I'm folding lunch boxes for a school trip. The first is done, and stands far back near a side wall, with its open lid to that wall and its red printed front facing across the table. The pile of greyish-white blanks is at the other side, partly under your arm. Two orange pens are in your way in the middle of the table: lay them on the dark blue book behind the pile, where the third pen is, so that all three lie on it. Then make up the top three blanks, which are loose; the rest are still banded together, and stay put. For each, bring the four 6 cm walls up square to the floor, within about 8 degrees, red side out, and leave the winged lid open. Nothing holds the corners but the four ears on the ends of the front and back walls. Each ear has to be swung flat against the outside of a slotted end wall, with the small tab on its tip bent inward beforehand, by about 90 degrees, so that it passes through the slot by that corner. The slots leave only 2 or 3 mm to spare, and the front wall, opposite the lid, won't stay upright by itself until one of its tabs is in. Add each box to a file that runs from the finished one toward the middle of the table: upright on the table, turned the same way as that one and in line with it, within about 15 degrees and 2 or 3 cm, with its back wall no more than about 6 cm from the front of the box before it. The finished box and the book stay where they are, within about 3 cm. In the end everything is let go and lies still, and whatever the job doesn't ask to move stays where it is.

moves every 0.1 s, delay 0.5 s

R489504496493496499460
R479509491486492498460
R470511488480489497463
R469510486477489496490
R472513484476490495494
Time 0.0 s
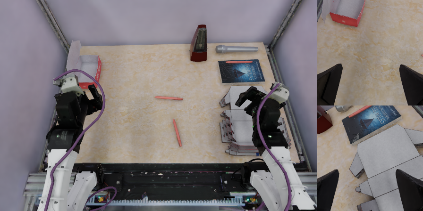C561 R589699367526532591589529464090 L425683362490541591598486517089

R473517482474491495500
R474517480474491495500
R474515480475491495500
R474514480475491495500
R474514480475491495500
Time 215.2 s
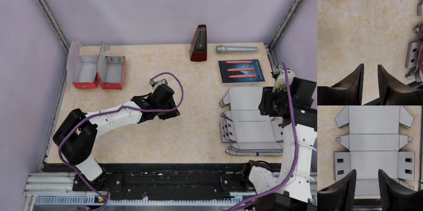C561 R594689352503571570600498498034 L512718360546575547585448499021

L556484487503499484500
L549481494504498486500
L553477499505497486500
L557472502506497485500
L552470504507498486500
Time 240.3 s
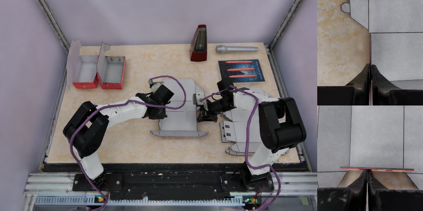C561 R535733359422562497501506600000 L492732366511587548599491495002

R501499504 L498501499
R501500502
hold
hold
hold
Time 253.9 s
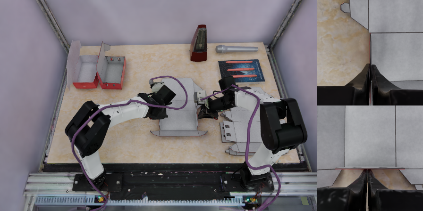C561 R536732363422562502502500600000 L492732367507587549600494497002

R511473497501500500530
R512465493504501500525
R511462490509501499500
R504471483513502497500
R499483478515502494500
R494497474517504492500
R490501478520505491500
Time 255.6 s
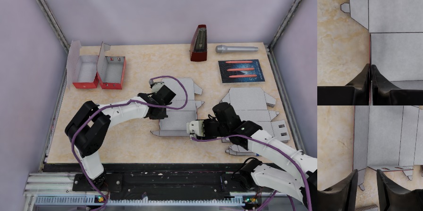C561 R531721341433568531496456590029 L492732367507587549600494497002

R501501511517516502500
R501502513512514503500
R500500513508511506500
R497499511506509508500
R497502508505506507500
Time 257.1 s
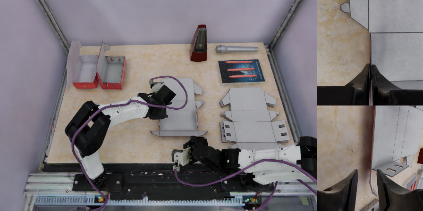C561 R526731334449559563495426567029 L492732367507587549600494497002

R500498504502503503500
R500498503502503503500
R500499502
hold
hold
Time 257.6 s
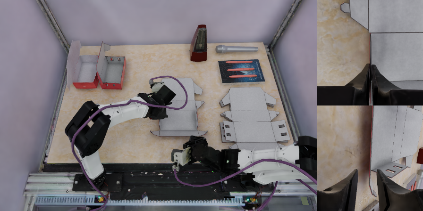C561 R526730335448557564497425566029 L492732367507587549600494497002

hold
hold
hold
R498506504500498499500
R496511510501498499500
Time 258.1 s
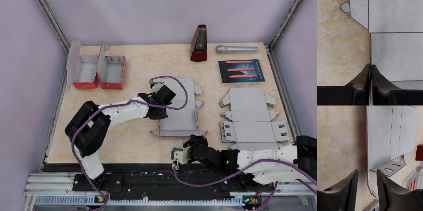C561 R526730336449555566502423564029 L492732367507587549600494497002

R496514515
R495512516501497500500
R492504512502496502500
R490500510502495504500
R490500509501495503500
R492502509501496502500
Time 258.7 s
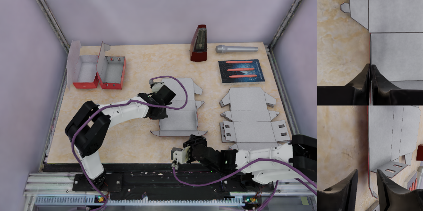C561 R526732337450555567501423564029 L492732367507587549600494497002

R493501507501496502500
R493501506501496502500
R494501507500496502500
R494502508500496501500
R495501506500496501500
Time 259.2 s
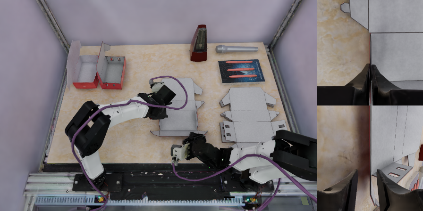C561 R526736341451555568501423564029 L492732367507587549600494497002

R494499503500496501500
R494497501501496501500
R494498500500496501500
R495498500500496500500
R496499500500497500500
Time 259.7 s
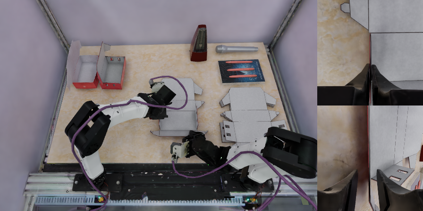C561 R526738344451555568502423564029 L492732367507587549600494497002

R497499501
R497499501
R498499501
R498499501
hold
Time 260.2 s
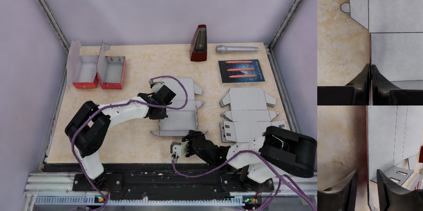C561 R525738344449554567501423563029 L492732367507587549600494497002

hold
hold
R499498501
R499498501
R499498501
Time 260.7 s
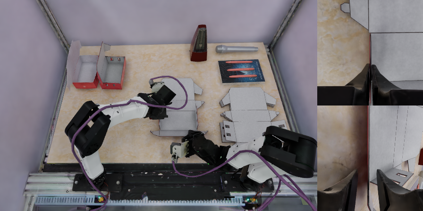C561 R525738344448554566500423563029 L492732367507587549600494497002

R499498501
R499498501500500500470 L500500500500500500523
R498498501500500500470 L500500500500500500523
R499499500500500500481 L501499501501500500520
L509491511505500497500
R502502499 L512489515507499495500
R502502499 L512489515507499495500
R502501499 L511490515506499496500
R502502499 L509491513505499497500
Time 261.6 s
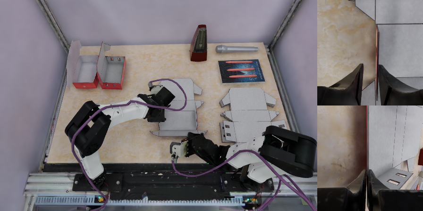C561 R524737345448554566500423563002 L489735363503590544600498496023

R502501499 L506492510504499498500
R502501499 L502496506
R501501499
R501501499 L498501500
R501501499 L499501499
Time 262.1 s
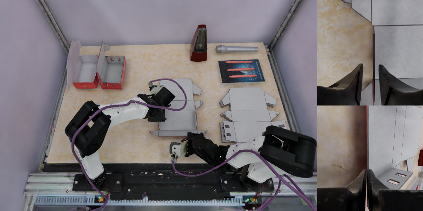C561 R524737345448554566500423563002 L490734364505589545600496496024

R502501500 L499501499
hold
hold
hold
L499487499500501500540
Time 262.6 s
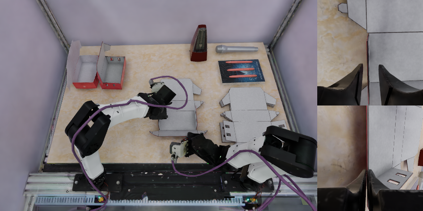C561 R524737345448554566500423563002 L492732366507587548600494497024

L499473499500500500540
L499460498500500500540
L498451497500500500528
R500499502493500500498 L493461504499501493523
R500497503486499500498 L488472511497502485511
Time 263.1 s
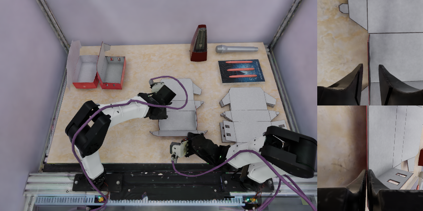C561 R524737345448554566500423564002 L492732366506587548600495497030

R499496505480499500498 L486484517495503479500
R499497503475499501498 L486491522494505475500
R497502499472497500498 L493494521495508473500
R498506496470496500498 L500492519496510471500
R498508494469496500498 L504489520497511469500
